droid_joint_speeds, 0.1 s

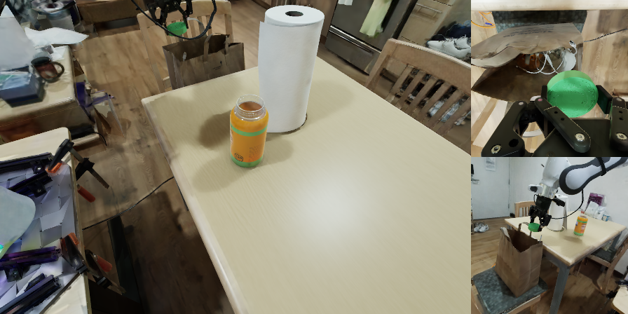R joints 23 30 13 -97 -7 137 -50, 589 415 152, 13 13 -98, -99 3 -12, 69. Camera 352 -438 487, 31 56 -77, 88 -48 1

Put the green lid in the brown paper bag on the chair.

[0.09, 0.44, -0.04, 0.55, -0.07, -0.14, 0.05, 0.67]
